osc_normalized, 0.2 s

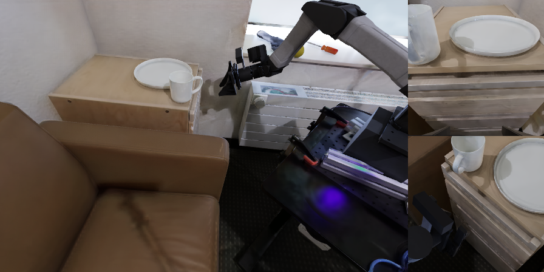R 586 13 -13, 70 59 -39, 64 -77 -2, 74. Camera 111 636 474, 47 -52 -71, -70 -71 6

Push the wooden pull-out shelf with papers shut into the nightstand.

[-0.004, 0.003, -0.005, 0.000, 0.000, 0.000, -0.98]
